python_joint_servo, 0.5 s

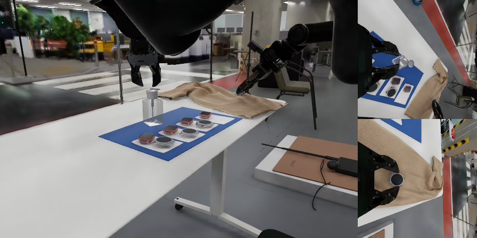R joints 18 -57 -12 -102 -61 41 -3, 448 -483 45, 66 3 -75, 2 -100 -3, 51. L joints -49 32 -43 -104 43 73 -12, 540 37 146, 39 -50 -77, -79 -61 0, 30. Camera -59 667 306, 57 -76 -30, -80 -60 0
right.servo_j([0.320, -0.990, -0.205, -1.783, -1.065, 0.716, -0.053])
right.gripper.move(0.051)
left.servo_j([-0.850, 0.553, -0.753, -1.811, 0.753, 1.274, -0.210])
left.gripper.move(0.030)

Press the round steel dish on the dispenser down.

right.servo_j([0.423, -0.980, -0.172, -2.144, -1.075, 0.774, -0.203])
right.gripper.move(0.040)
left.servo_j([-0.695, 0.992, -0.621, -1.997, 0.825, 1.091, -0.412])
left.gripper.move(0.094)
